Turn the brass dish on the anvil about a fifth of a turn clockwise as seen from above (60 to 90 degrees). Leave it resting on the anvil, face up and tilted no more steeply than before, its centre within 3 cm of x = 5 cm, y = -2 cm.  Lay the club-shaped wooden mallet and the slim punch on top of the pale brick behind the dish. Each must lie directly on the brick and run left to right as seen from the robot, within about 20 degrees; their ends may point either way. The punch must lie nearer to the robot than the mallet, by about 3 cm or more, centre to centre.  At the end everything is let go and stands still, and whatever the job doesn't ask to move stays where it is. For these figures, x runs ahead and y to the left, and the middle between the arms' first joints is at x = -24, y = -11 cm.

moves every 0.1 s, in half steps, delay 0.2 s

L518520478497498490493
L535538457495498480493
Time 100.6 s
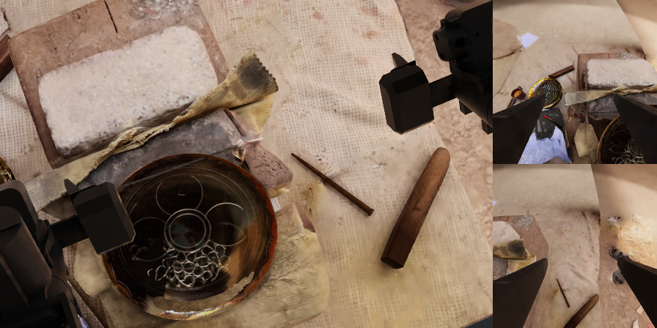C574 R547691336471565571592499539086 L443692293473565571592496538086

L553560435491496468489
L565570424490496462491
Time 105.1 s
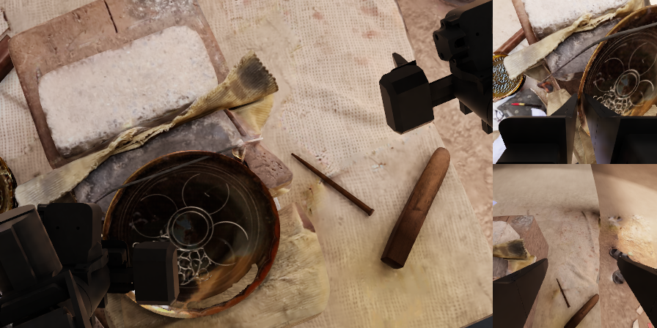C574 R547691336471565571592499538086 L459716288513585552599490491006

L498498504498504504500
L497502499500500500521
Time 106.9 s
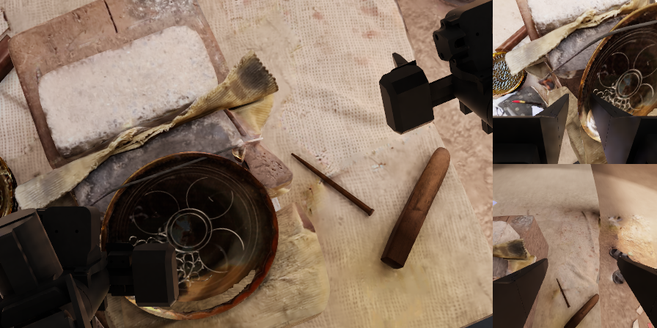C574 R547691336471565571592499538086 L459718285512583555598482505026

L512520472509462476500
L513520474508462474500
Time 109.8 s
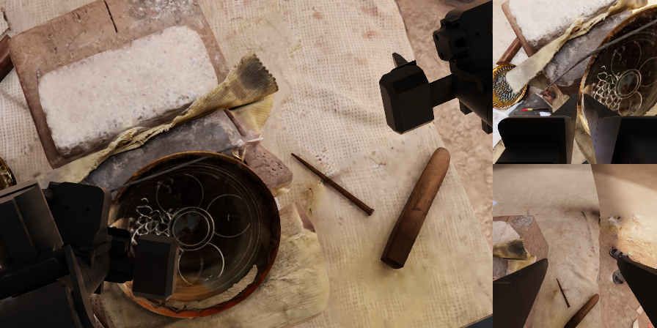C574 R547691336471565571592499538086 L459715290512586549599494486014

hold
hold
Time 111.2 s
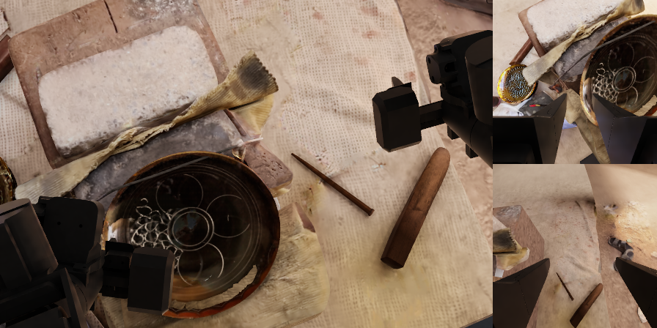C574 R549709330482571568597503522077 L456705284502582557600503493038

R519626464482536505494 L468456465531478514512
R518628462482536505500 L476468475521484509500
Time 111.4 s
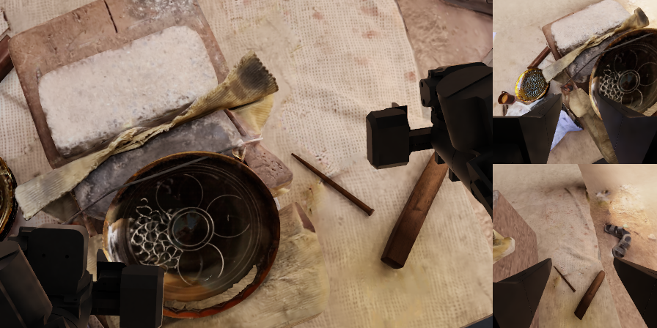C574 R551722327491575565599504509072 L452699279491574567599510503052

R518628462481534504493 L489486488509492504500
R516628463481534504500 L495496496
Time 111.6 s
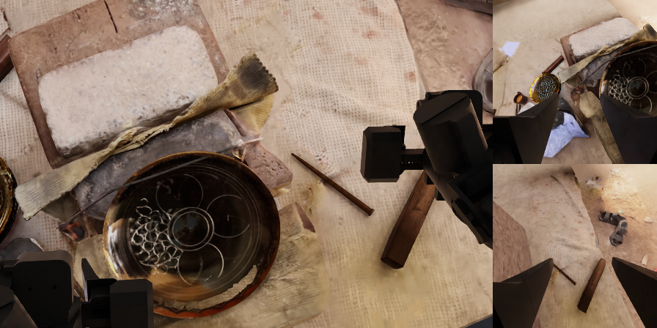C574 R553735323497579561600506496068 L449696277484568572599513510056

R518628462480536505493
R517628461480536505500
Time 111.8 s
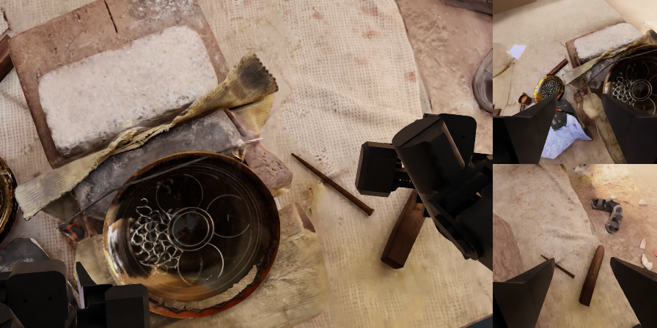C574 R554747319504583556599506484063 L449695276483567573598513511056

R516624463482534505494
R516622463482534505500
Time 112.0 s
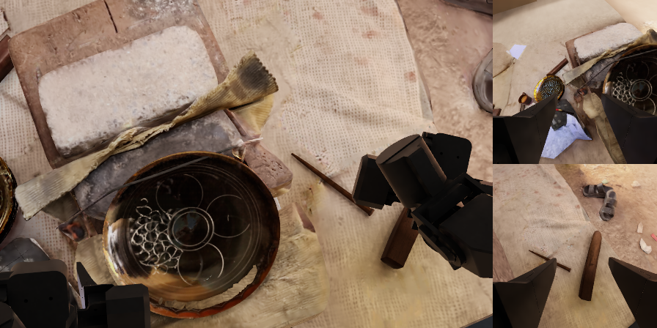C574 R556760316510587549595506471059 L449695276483567573598513511056

R512592472487526505500
R507566480490518503500
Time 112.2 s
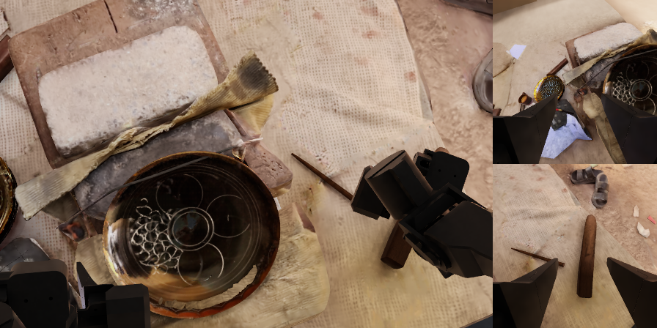C574 R558772312514589543591505460057 L449696276483567573598513511056

R503532489496508500500
R501510497
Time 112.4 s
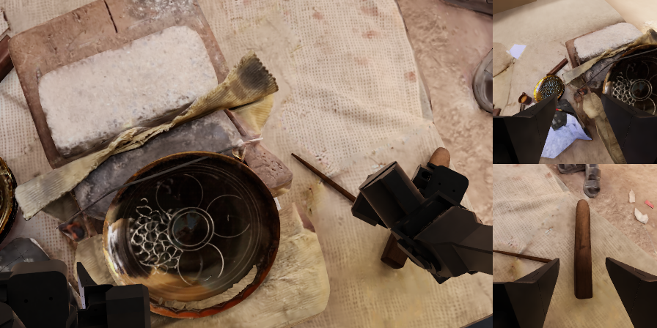C574 R559778310516591539588504453057 L449696276483567573598513511056

R500500500
hold
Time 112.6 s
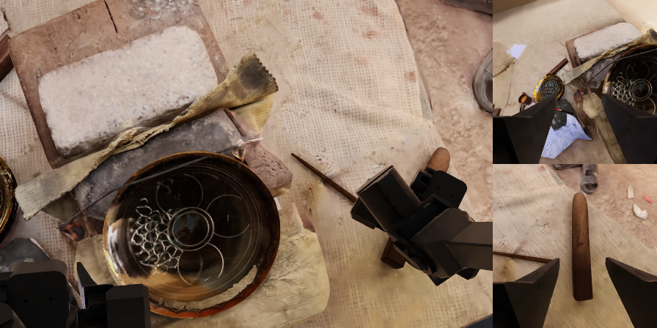C574 R559780310516591538587505451057 L449696276483567573598513512056

hold
R496524498497498499496
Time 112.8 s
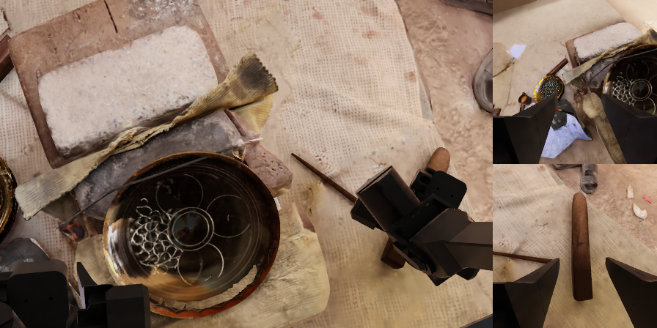C574 R559780310517591538587504451057 L449696276483567573598513512056

R494546497
R495556496497498499500
R496558498
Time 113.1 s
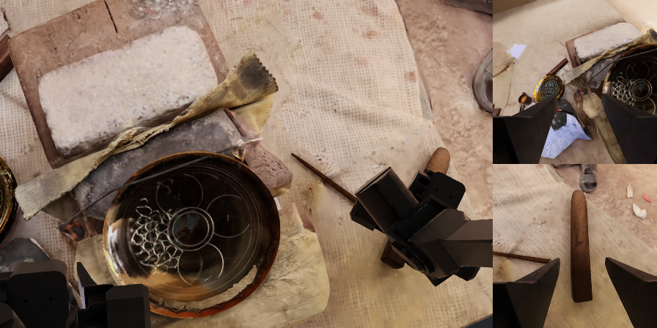C574 R559784309517591537588503452050 L449696276483567573598513512056

R497546499
R498534501
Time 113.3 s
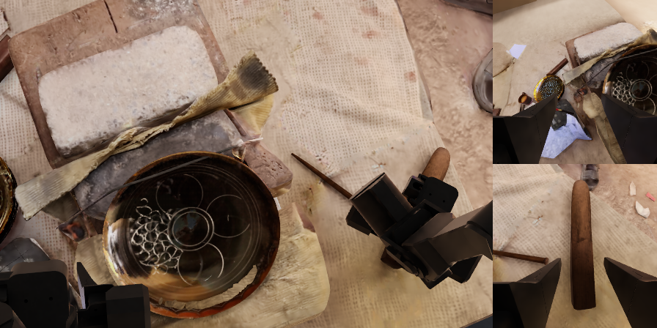C574 R558790309517591537588503453053 L449696276483567573598513512056

R500524500
R500520500
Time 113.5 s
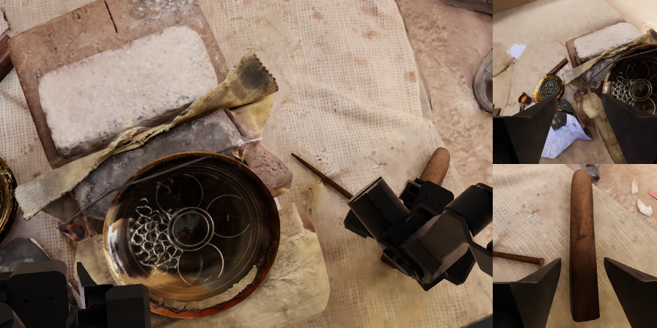C574 R558793309517592536588502453053 L449696276483567573598513512056

R500510500
hold
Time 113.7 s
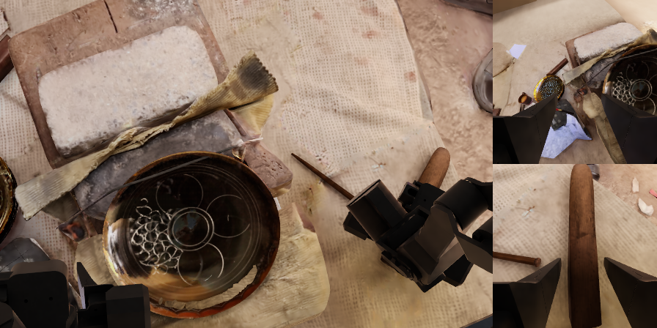C574 R558795309517592537588503453053 L449696276483567573598513512056

hold
hold
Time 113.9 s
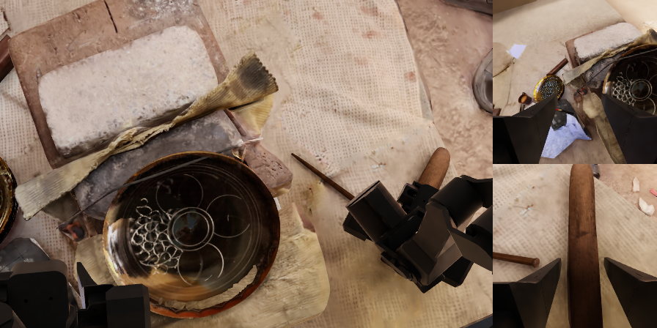C574 R558796309517591537588503453053 L449696276483567573598513512056

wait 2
R500500500500500500460
R500500500500500500460
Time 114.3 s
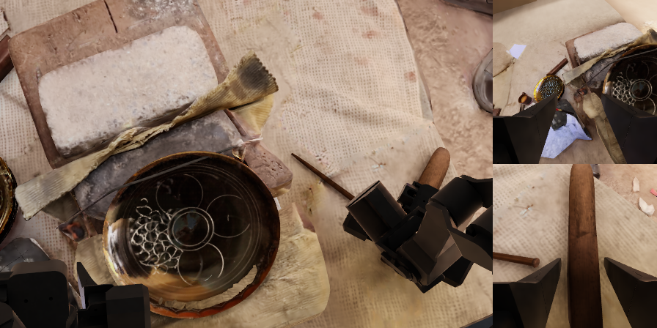C574 R558796309517592537588503453053 L449696276483567573598513512056

R498500501500500500462
R500500500500500500469
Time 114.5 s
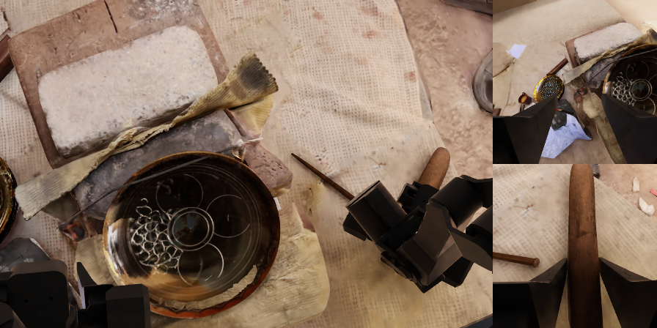C574 R558796309517592537588503453032 L449696276483567573598513512056

R498500501500500500469
R502500499500500500469
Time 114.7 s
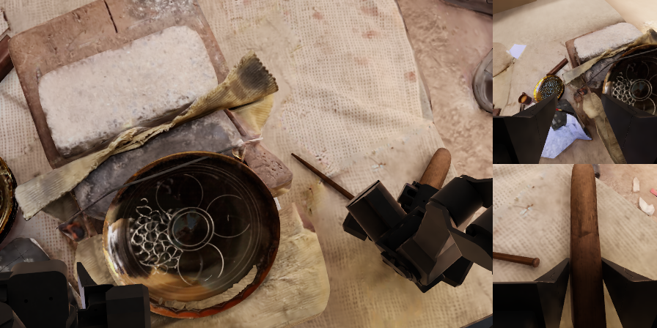C574 R558796309517592537588503453032 L449696276483567573598513511056

R500472500
R502444499
R500418504501490497490
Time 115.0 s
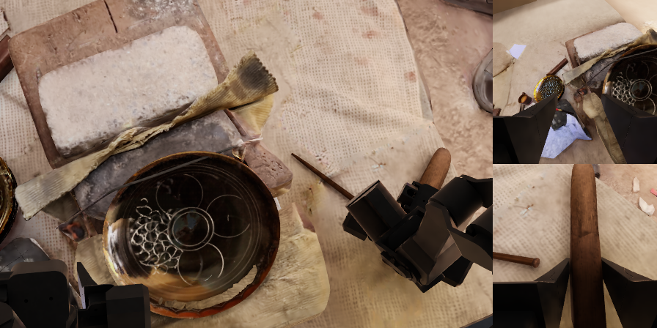C574 R558794309516591537588504453032 L449696276483567573598513511056

R500404507501480495490
R492386518502464492490
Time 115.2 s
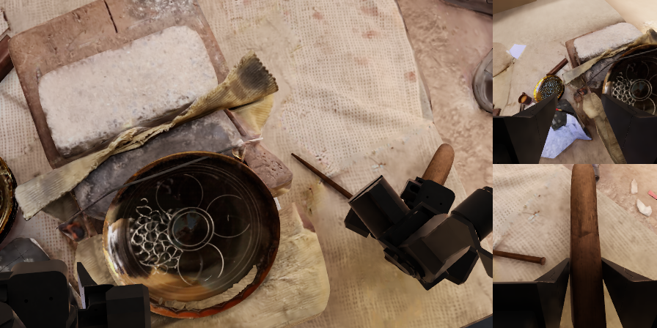C574 R558786309516592537589503454032 L449696276483567573598513511056

R490378522503452489490
R488372528505446488490
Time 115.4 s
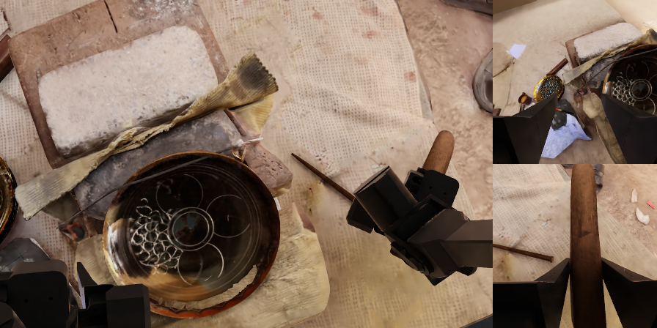C574 R557775311514591539593501464032 L449696276483567573598513511056

R488372528505448488490
R488372528504448486490
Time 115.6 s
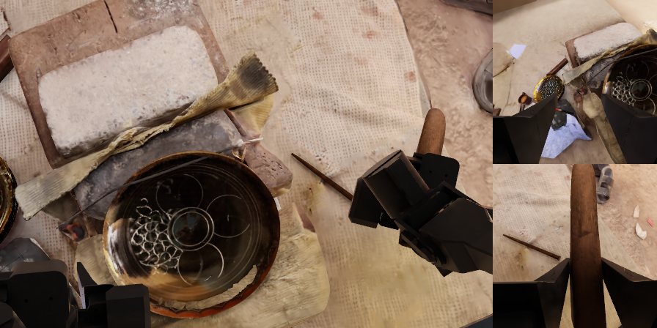C574 R556763313509590542599498483032 L449696276483567573598513511056

R487374526505448488490
R487374526505448488490
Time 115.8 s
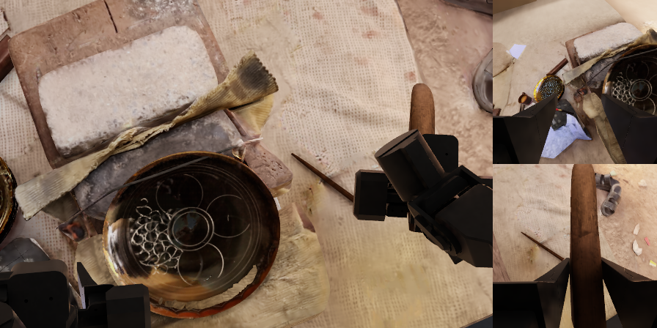C574 R554750316505589544600494501032 L449696276483567573598513511056

R489372525505448488490
R479374528506444487490
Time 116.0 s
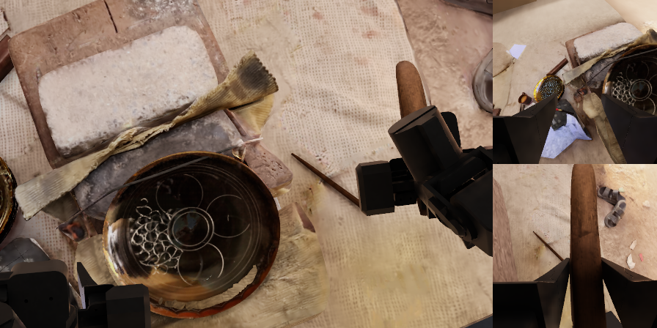C574 R553738319499589546598491520032 L449696276483567573598513511056

R470378531506440487490
R445398536508438486490
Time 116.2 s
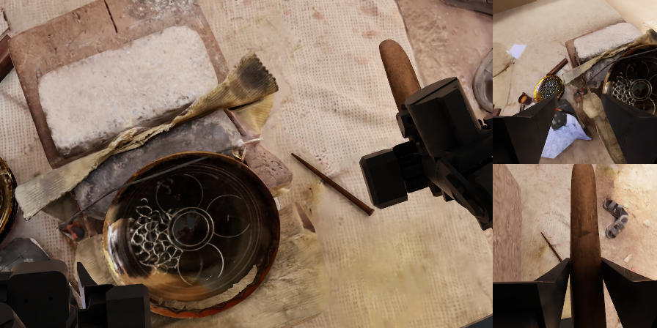C574 R552725321494588547592486537032 L449696276483567573598513511056

R428412539511438487490
R409432543514436488490
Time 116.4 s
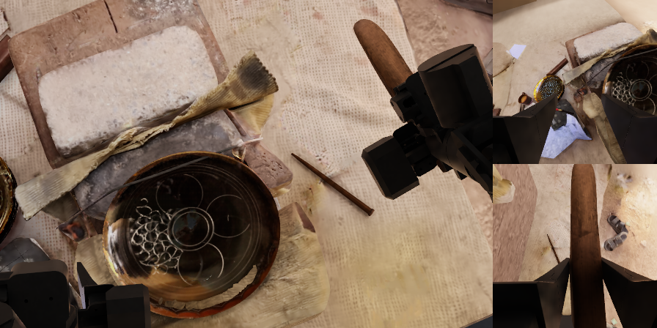C574 R547715325487587547581482556032 L449696276483567573598513511056

R400442546515436487490
R392454546515436487490
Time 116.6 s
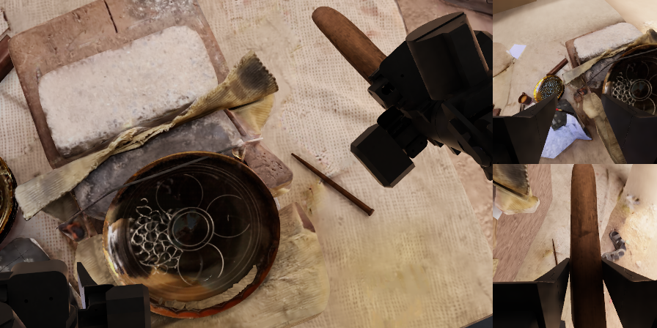C574 R539708329480586547566476571032 L449696276483567573598513511056

R390456542515436489490
R385474533516436491490
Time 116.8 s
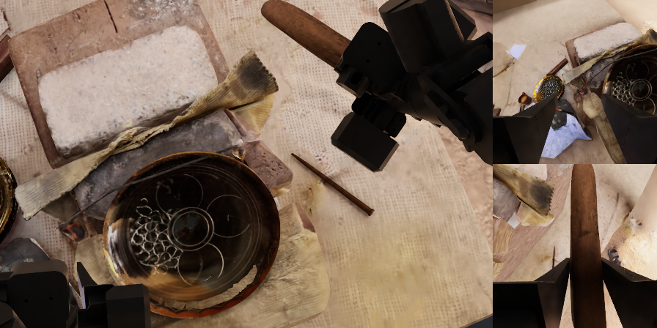C574 R528703334473585546547470583032 L449696276483567573598513511056

R378486529518438492490
R373506524518438495490
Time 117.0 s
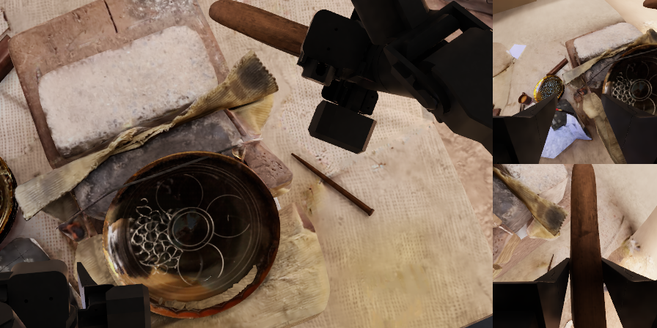C574 R518700338465583543526465590032 L449696276483567573598513511056

R371514521518440495490
R375516519518442495490
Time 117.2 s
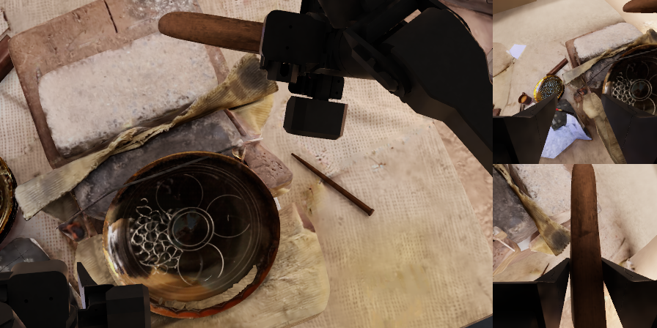C574 R505701340458582539506459591032 L449696276483567573598513511056

R377516515518442495490
R407512512513456499490
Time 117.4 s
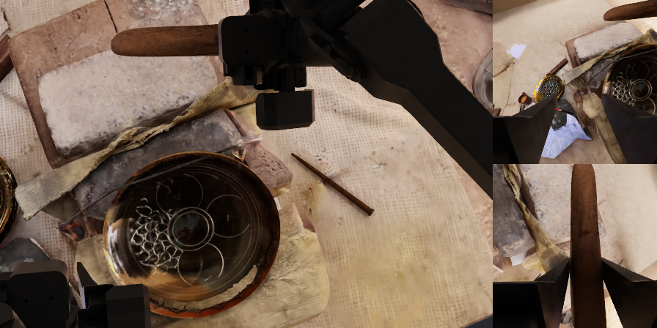C574 R493704342452581535487454588032 L449696276483567573598513511056

R436510509512470500490
R470502504505486501490
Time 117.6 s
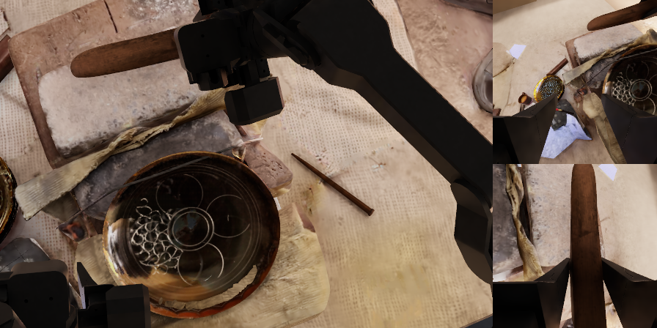C574 R483706343447579529470450582032 L449696276483567573598513511056

R489498502
hold
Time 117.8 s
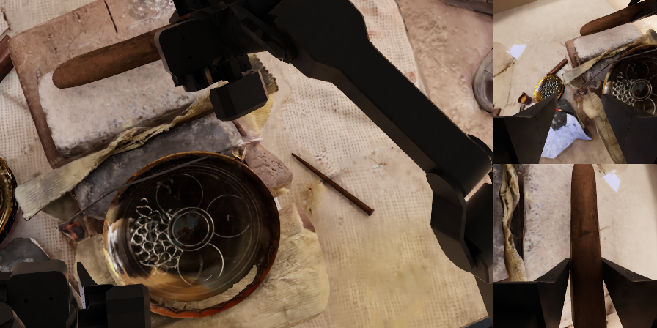C574 R479707344445579528466448579032 L449696276483567573598513511056

hold
hold
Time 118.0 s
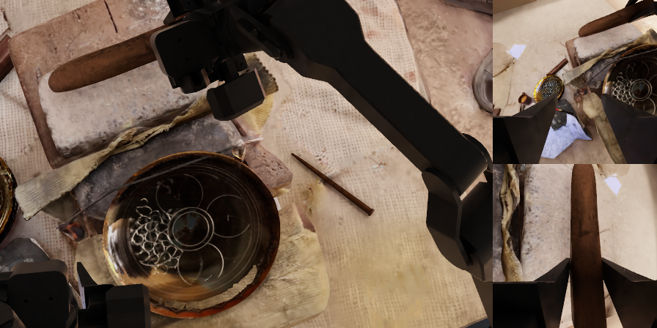C574 R479707344444579527466449579032 L449696276483567573598513511056

R487504494
R476508491498498501490
R473514490498496501490
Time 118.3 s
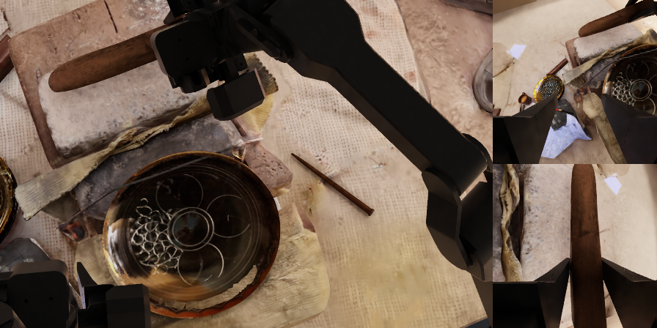C574 R479707344444578528466448579032 L449696276483567573598513511056

R480514493
R489512497
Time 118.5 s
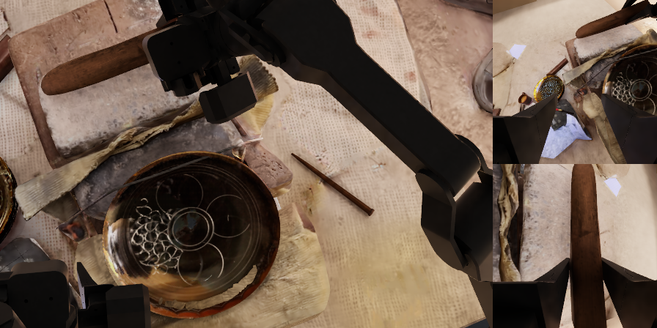C574 R475708342444579526465449579032 L449696276483567573598513511056

R495512499
R497510499
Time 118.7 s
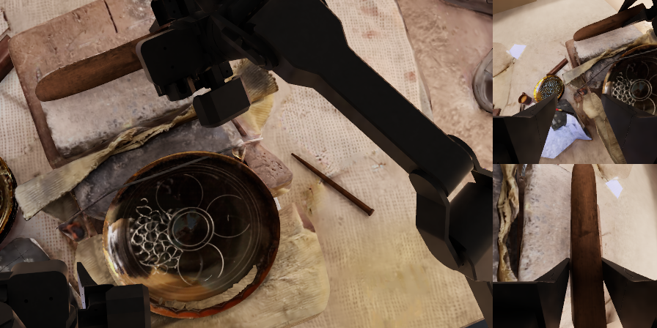C574 R474709342443578526465449579032 L449696276483567573598513511056

hold
R499498498501498502519
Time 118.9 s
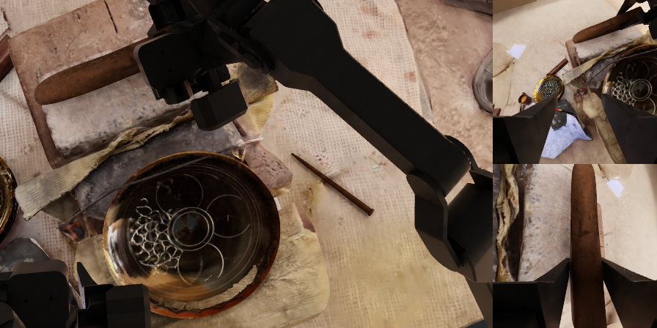C574 R474711342444579526465449579032 L449696276483567573598513511056

R499498498501500502519
R500500500500500500518
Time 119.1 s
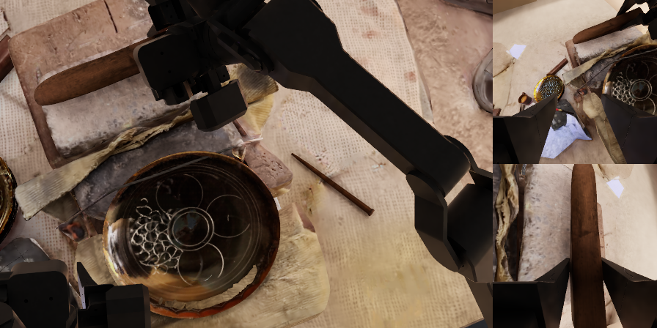C574 R474711342443578526465449579032 L449696276483567573598513511056

hold
hold
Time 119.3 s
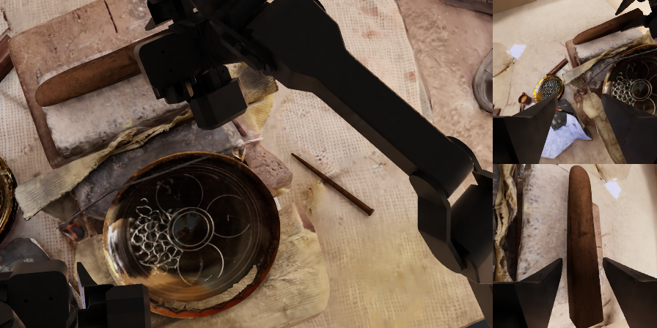C574 R474710342443578526466448578051 L449696276483567573598513511056

hold
hold
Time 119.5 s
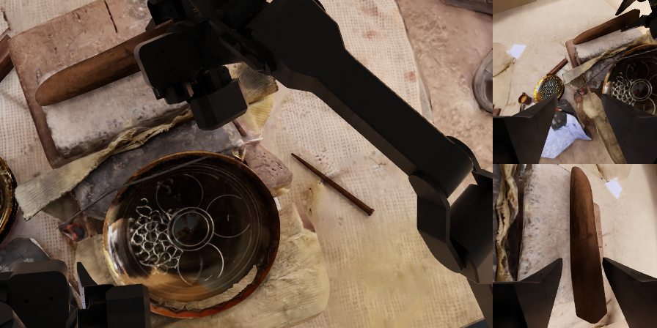C574 R474710342443578526466448578049 L449696276483567573598513511056

hold
hold
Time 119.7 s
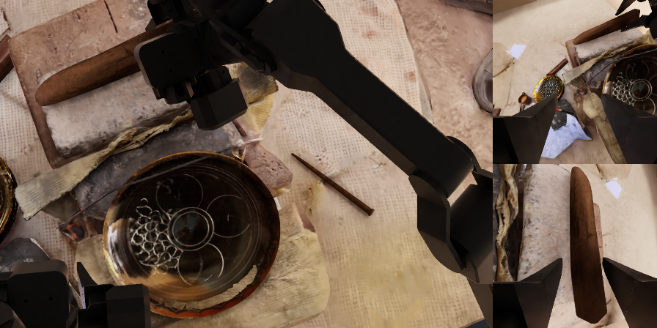C574 R474710342443578526466448578049 L449696276483567573598513511056

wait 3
R512478497501500502506
R526458497501500502506
R556456493496510500500
R580460491492518502500
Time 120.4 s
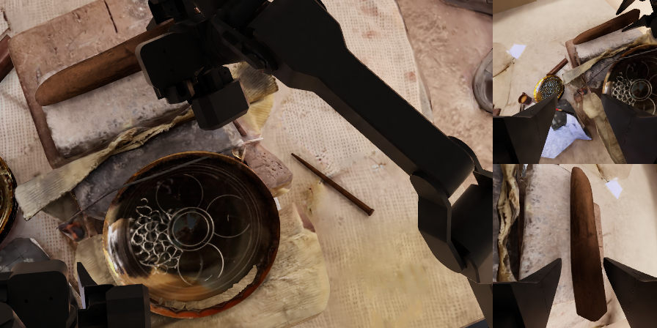C574 R476708342443578526466449579057 L449696276483567573598513511056

R610480490484530504495
R627492489482538505500
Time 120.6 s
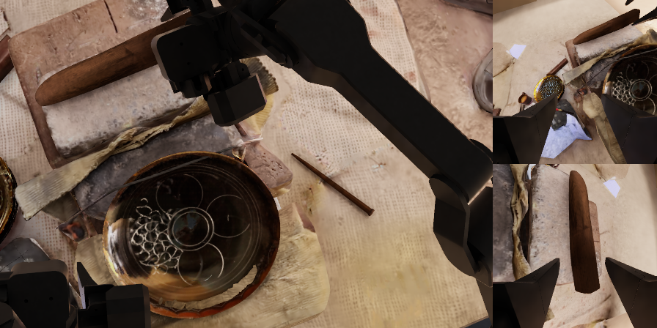C574 R484703341444579527470451582056 L449696276483567573598513511056

R634500485481542506495
R631508483479542507500
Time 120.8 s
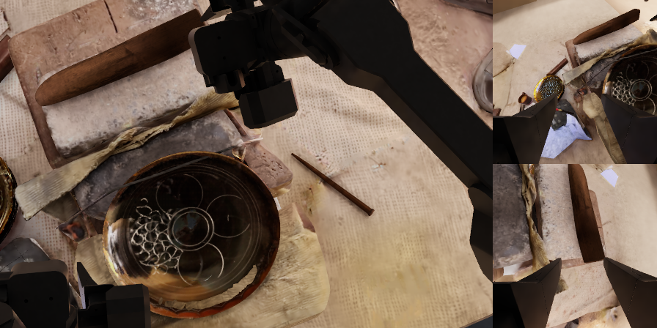C574 R496702340447580529482456588050 L449696276483567573598513511056

R626524478476542507500
R624538475476542507500
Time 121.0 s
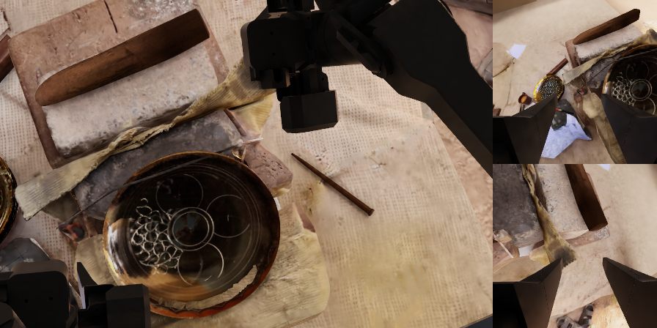C574 R510703338450581531497462593045 L449696276483567573598513511056

R617556470477542508500
R610566467475542509500
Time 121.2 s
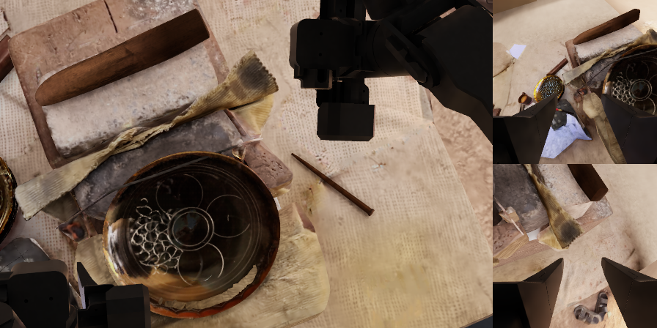C574 R522707336453583531512471595047 L449696276483567573598513511056

R597580468475538509500
R585590467477536508500
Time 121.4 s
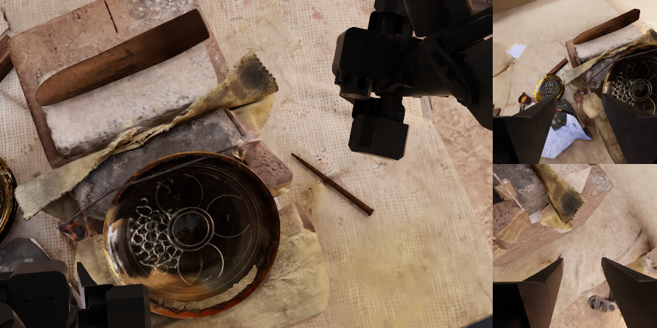C574 R533713332456584531527479594047 L449696276483567573598513511056

R563606469482532508500
R544616472484528509500
